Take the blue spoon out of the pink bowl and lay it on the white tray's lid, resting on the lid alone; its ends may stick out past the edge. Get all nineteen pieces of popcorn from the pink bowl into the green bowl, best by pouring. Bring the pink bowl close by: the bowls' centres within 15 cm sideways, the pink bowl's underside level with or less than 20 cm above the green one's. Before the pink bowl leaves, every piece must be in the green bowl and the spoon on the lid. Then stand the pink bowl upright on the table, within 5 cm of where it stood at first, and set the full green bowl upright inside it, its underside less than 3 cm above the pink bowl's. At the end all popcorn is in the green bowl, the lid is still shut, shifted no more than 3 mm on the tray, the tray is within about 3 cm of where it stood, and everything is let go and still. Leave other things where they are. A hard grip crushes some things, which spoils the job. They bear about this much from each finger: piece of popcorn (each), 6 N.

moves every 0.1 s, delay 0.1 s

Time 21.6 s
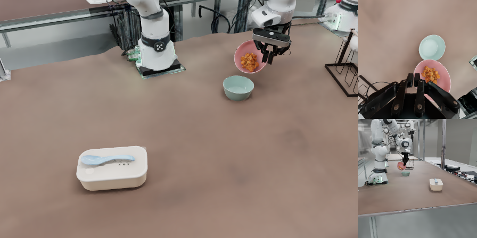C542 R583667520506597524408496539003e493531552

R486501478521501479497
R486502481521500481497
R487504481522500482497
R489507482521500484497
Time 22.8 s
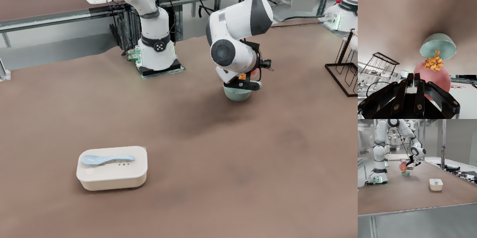C542 R573664510549551571413521545003e495539528

R492516480518501490497
R493516482515501492497
R494516484512500494497
R496515487508500497497
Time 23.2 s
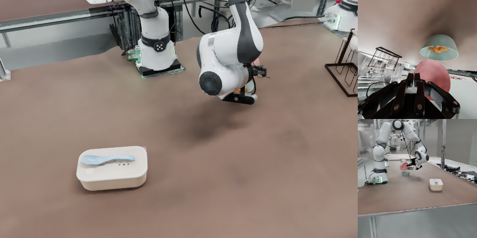C542 R571665506554534577416524548003e496546516

R498513490505500500497
R498512492503500502497
R498510494502500502497
R497510495502501503497
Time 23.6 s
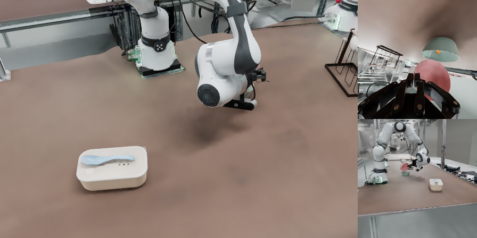C542 R571666505555528579417526549003e497550512

R496511496502501503497
R496511496502501503497
R496510496502501503497
R497507497
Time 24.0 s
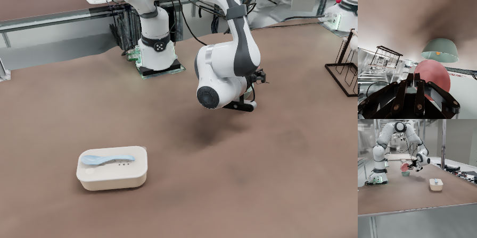C542 R571667504555528579417525550003e497551511

R498504498
hold
hold
R499499501
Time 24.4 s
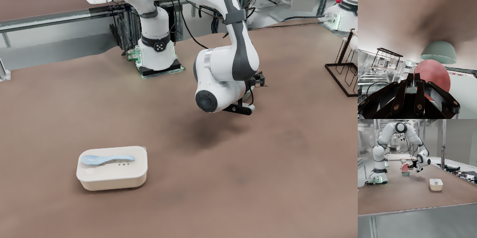C542 R571669503556527578417523551003e497552509

R500499502
R500499502
R500498502
R500499502
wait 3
R502497504495500503497
R504496506491500507497
